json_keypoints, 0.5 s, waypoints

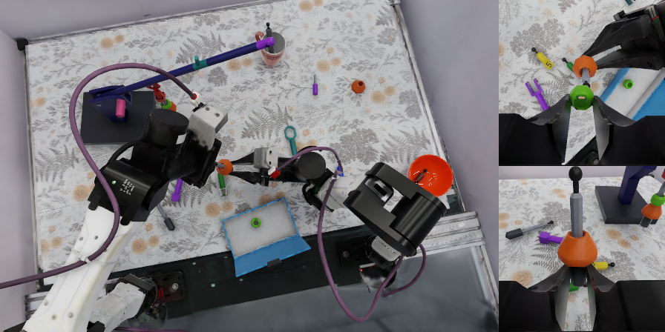R 261 33 112, 23 97 3, 97 -23 8, 18. L 262 75 217, 31 -50 -81, -69 -70 16, 24. Camera 116 9 883, 18 -3 -98, -18 -98 0
{"right": {"points": [233.2, -83.3, 108.1, 242.6, 37.8, 110.2, 279.2, 29.0, 113.0]}, "left": {"points": [224.7, 134.0, 313.7, 247.0, 59.0, 220.1, 277.8, 90.0, 213.0]}}

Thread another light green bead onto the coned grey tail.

{"right": {"points": [233.8, -83.4, 108.4, 252.5, 35.6, 110.7, 271.8, 30.8, 112.2]}, "left": {"points": [225.3, 132.7, 313.9, 255.9, 63.9, 219.9, 269.9, 77.8, 216.5]}}
